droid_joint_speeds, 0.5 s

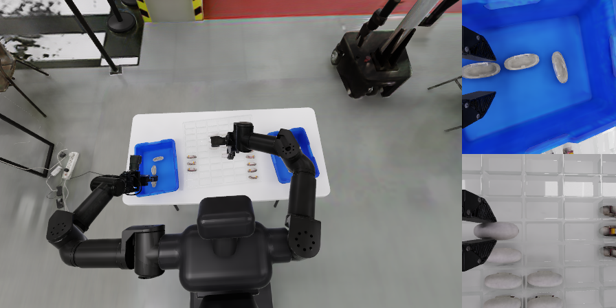R joints -89 -15 116 -73 -47 38 39, 491 -32 87, -1 18 -98, 100 6 0, 22. L joints -16 80 -39 -102 91 41 10, 382 404 74, 35 -15 -92, -15 -98 11, 41. Camera 6 -22 1328, 37 -2 -93, -5 -100 0

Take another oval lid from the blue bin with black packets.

[0.08, 0.16, -0.05, 0.15, 0.17, 0.19, 0.11, 1.00, -0.02, -0.23, 0.14, 0.12, 0.09, 0.27, 0.36, 0.61]
